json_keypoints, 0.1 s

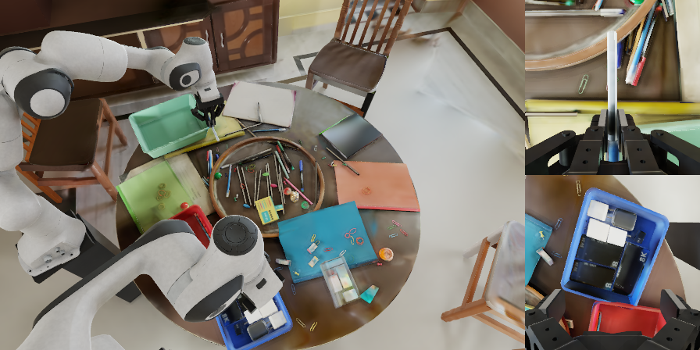R 332 -305 317, 0 0 -100, -100 -2 0, 85. L 650 278 145, -9 -14 -99, -95 32 4, 8. Camera 242 -466 1122, 35 38 -86, 74 -67 0
{"right": {"points": [332.3, -304.9, 437.4, 384.5, -303.8, 317.3, 279.6, -305.5, 317.5]}, "left": {"points": [660.5, 294.9, 262.9, 636.7, 282.1, 145.1, 663.5, 273.0, 144.1]}}

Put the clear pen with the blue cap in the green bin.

{"left": {"points": [613.5, 376.0, 271.6, 597.6, 357.2, 153.7, 616.8, 351.6, 153.7]}}
